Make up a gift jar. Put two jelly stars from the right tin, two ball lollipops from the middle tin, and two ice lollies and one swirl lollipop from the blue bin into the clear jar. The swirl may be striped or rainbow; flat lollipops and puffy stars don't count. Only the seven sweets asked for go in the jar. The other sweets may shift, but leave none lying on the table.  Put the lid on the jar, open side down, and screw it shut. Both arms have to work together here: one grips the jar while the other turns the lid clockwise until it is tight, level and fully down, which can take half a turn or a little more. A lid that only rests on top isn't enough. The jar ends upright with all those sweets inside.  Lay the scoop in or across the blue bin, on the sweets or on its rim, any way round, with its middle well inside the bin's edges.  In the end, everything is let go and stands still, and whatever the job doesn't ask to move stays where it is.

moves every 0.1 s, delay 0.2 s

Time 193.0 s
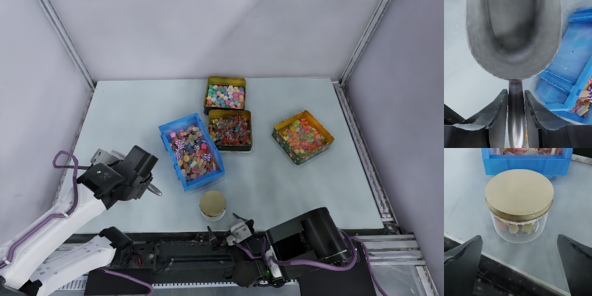C558 R495699308457505590590497543083 L439680332470580551554470579017

L518480504485510512490
L528487510490513508490
L532493515494514505490
L535499517496515503490
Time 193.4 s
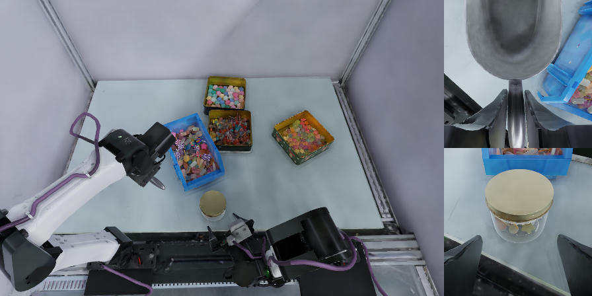C558 R495699308457505590590497543083 L443673334461584539561491579017

L524500512498511501490
L528500515499511500490
L533499518500512498490
L543499524500514498490
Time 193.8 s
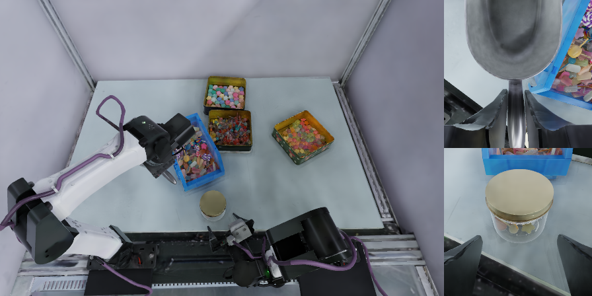C558 R495699308457505590590497543083 L451672339462584539569498572017

L547501527500516497490
L548501527500516497490
L547500526500516497490
L537499518500512496490
